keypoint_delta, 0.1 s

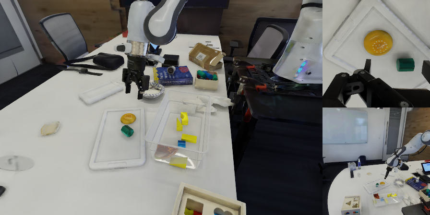R -118 380 591, -15 96 -25, 72 -7 -69, 77. Camera 510, 0 60 80, 100 0 0

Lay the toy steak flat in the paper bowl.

R569457439517502528485505511
